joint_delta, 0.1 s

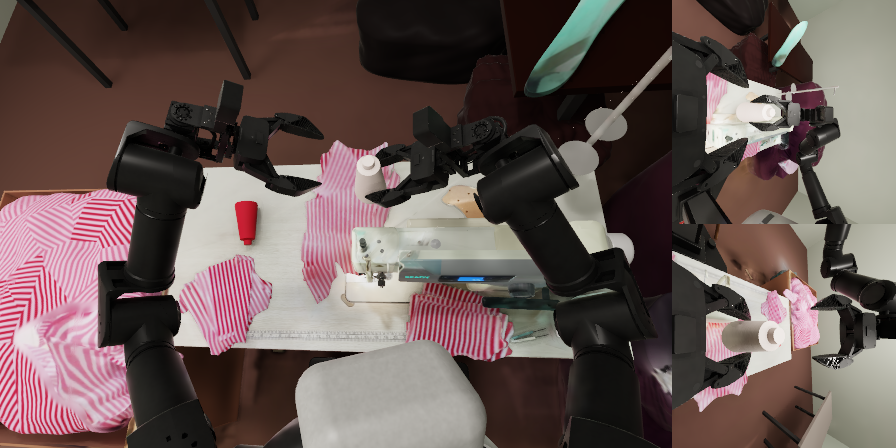R joints -52 -25 33 -103 -12 56 73, 502 26 347, 4 82 -57, 100 -5 -1, 62. L joints -57 40 -24 -99 22 50 -86, 501 101 440, 0 -88 -48, -100 0 0, 92. Camera 150 -9 1072, 34 13 -93, 3 -99 -13

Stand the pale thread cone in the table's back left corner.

R499501500500500499500459 L502497498497500502507500
